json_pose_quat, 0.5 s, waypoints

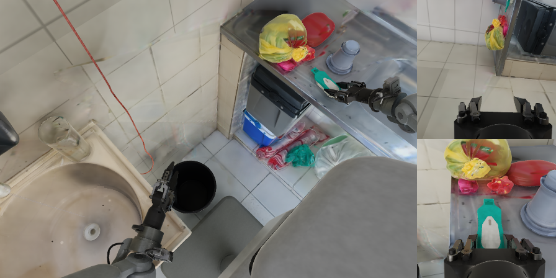R 223 -692 30, 77 -14 -62, -17 -99 2, 45. L 362 -49 136, 48 -87 -14, -17 6 -98, 61. Camera 142 28 871, 28 -27 -92, -70 -72 0
{"right": {"position": [0.223, -0.692, 0.030], "rotation": [0.044, 0.896, -0.071, 0.435], "gripper": 0.045}, "left": {"position": [0.362, -0.049, 0.136], "rotation": [0.124, -0.232, 0.718, -0.645], "gripper": 0.061}}

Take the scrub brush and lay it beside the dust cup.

{"right": {"position": [0.224, -0.692, 0.022], "rotation": [0.043, 0.897, -0.071, 0.434], "gripper": 0.000}, "left": {"rotation": [0.125, -0.231, 0.717, -0.645], "gripper": 0.062}}
